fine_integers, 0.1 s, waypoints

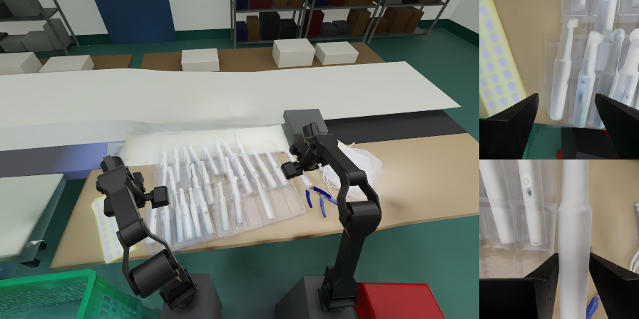R 440 -180 104, 27 7 -96, 40 -92 5, 26. L 237 387 150, 23 6 -97, 26 -97 0, 61. Camera -117 62 843, 64 1 -77, 2 -100 1
44038,-18003,10408,-30353,-6366,-4390,2552,23707,38711,14954,-30650,-4016,-3634,6052

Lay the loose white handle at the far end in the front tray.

40751,-15256,10267,-30229,-6575,-4497,0,23740,38684,14926,-30597,-3980,-3696,6071
